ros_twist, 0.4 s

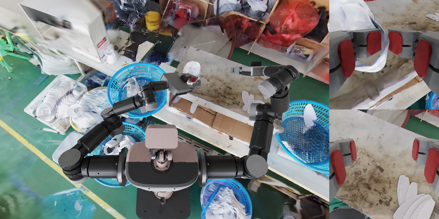R 544 -464 197, 67 0 -75, 0 -100 0, 106. L 546 -216 88, 48 -72 -50, -83 -56 -1, 10. Camera -165 -9 1028, 47 0 -88, 0 -100 0

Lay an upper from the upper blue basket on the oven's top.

right_twist: {linear: {x: 0.000, y: 0.000, z: 0.000}, angular: {x: 0.00, y: 0.00, z: 0.00}}
right_gripper: {position: 0.106}
left_twist: {linear: {x: 0.009, y: -0.012, z: -0.025}, angular: {x: 0.00, y: 0.00, z: 0.00}}
left_gripper: {position: 0.010}
